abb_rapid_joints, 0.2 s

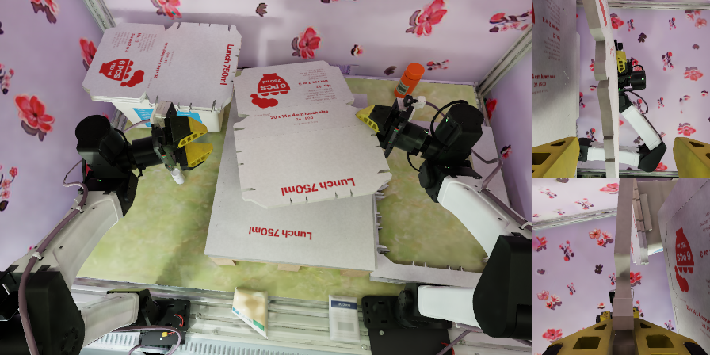R joints -5 84 45 32 -63 91, 383 -188 254, 53 85 -6, -14 2 -99, 8. L joints -1 78 43 34 75 -90, 319 135 283, 25 -97 -1, 3 0 100, 58. Camera -6 10 803, 41 1 -91, -1 -100 -2
T_ROB_R: MoveAbsJ [-5.4,83.6,44.6,31.8,-63.2,91.0], vmax, fine, tool0;
T_ROB_R: g_MoveTo 8.1;
T_ROB_L: MoveAbsJ [-0.8,78.2,43.2,33.8,74.6,-89.5], vmax, fine, tool0;
T_ROB_L: g_MoveTo 57.9;

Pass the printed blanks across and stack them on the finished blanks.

T_ROB_R: MoveAbsJ [-4.6,84.7,49.5,33.9,-65.5,91.1], vmax, fine, tool0;
T_ROB_R: g_MoveTo 0.0;
T_ROB_L: g_MoveTo 57.6;
